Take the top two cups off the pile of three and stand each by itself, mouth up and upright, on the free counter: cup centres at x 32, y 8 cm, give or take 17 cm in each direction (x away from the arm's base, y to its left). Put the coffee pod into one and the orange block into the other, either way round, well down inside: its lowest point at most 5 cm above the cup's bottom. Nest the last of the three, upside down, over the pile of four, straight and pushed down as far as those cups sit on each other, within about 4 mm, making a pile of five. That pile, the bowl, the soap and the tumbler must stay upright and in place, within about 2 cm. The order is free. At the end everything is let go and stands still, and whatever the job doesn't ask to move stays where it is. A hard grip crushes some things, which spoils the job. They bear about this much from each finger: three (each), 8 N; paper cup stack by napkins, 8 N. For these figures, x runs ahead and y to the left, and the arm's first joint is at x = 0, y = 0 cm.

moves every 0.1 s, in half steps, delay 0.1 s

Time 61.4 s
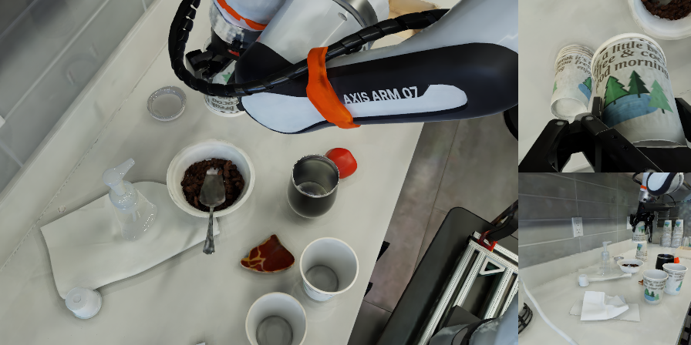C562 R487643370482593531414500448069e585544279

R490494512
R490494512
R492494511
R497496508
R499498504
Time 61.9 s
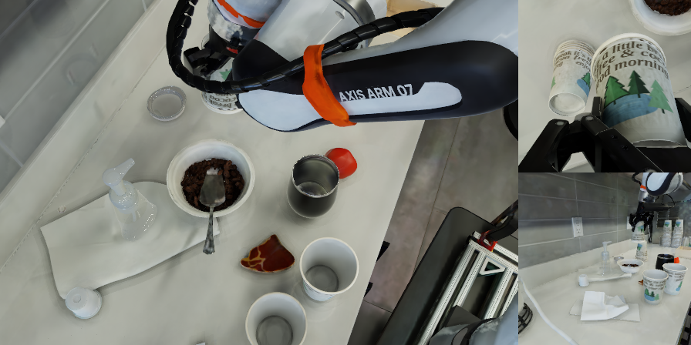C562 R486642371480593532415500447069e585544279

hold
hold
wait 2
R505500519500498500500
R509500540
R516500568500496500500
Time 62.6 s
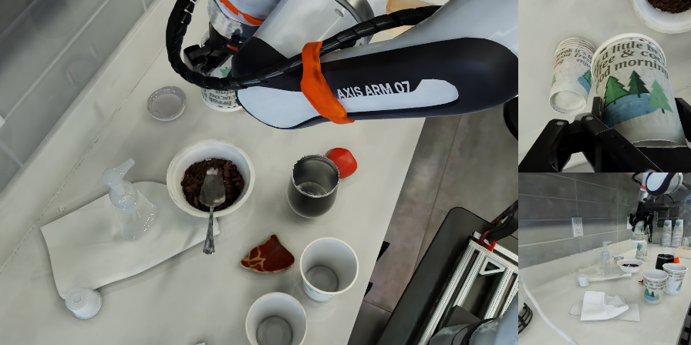C562 R486642373480593532415500447069e583544280

R520500589
R518502581
R515502584500498498500
R513502586500496498500
R512502579
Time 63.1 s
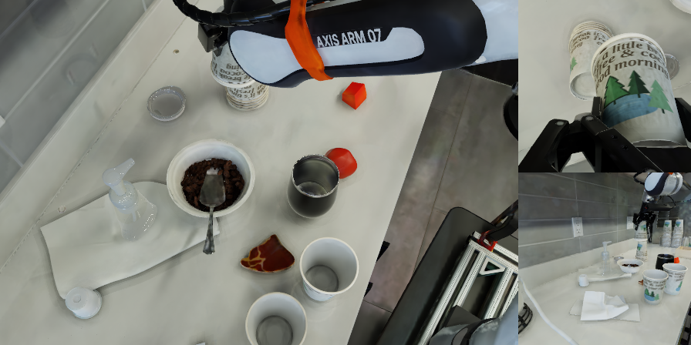C562 R490642387478593531417498445069e577545283

R515506584
R515512586
R512524567
R507536550
R503550527
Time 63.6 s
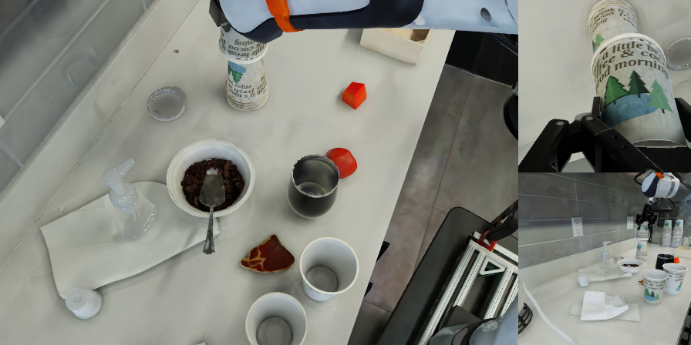C562 R493644400478593531417499444069e568547286

R499558514
R497574508
R497586504
R500568500
R502568498
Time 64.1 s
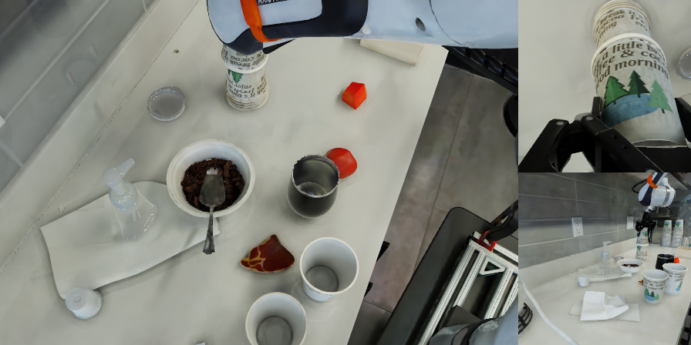C562 R493657402479593531417500444069e560551289

R501560496
R501556494
R501550492
R501542492
R501534492
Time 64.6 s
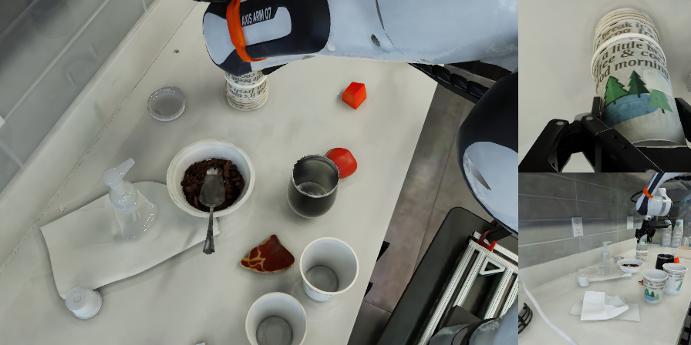C562 R493667403480593531417500444069e554554292

R501526492
R501518492
R501516492
R499516492
R499518492
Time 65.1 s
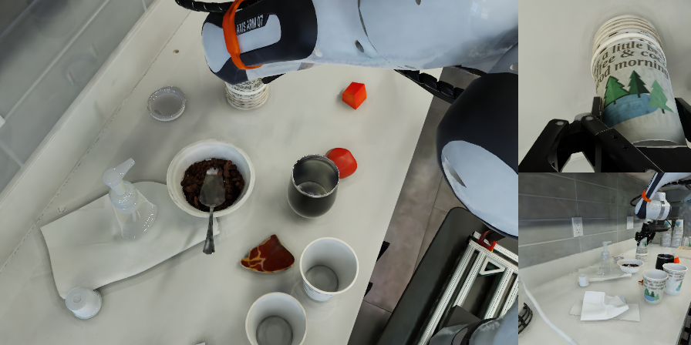C562 R493671403480593531417500444069e552555293

R499518492
R501514492
R501508492
R501506492
R502506490
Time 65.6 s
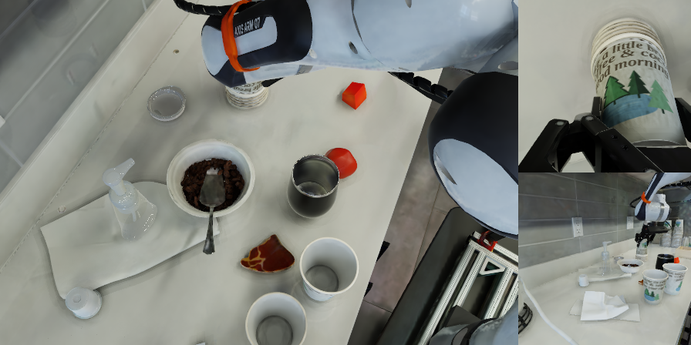C562 R493673403479593531417500444069e552556294

R502506490
R502506490
R502506490
R502504490
R502504490
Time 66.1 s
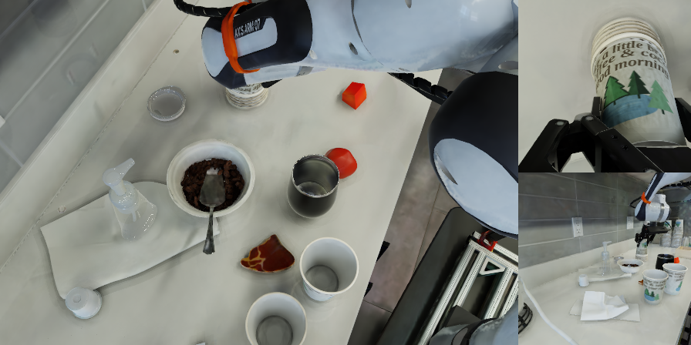C562 R493673403479592532417500444069e552556294

R502504490
R502504490
R502504490
R502504490
R502506490498498500513
R502506490498498500513
R502502490498498500511
R500492498
R499472504
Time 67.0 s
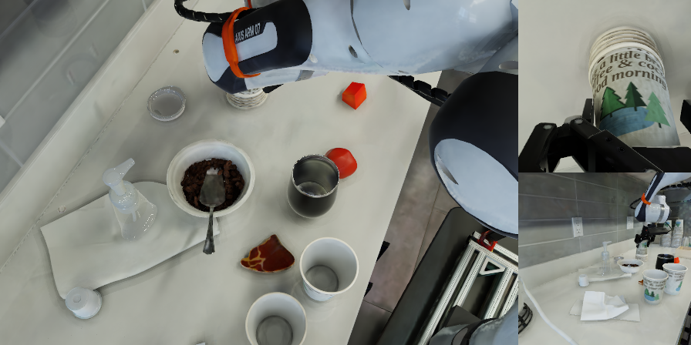C562 R493675401479593530417500444082e552555294

R499458504
R499424504
R501396504
R502374500
R503362494
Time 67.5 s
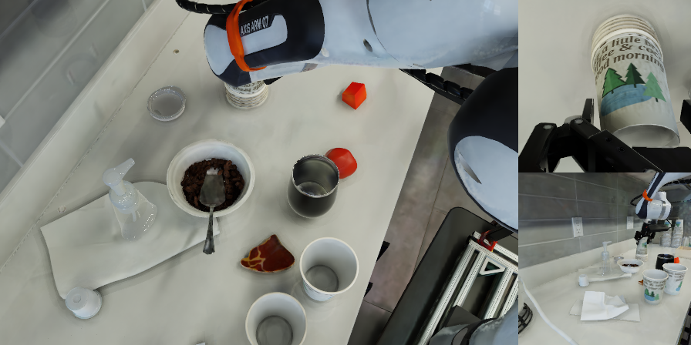C562 R492666403478592532418501442082e556553292

R504396491
R506434489496504497500
R508470491496506497500
R507490493497506495500
R507496493495506495500
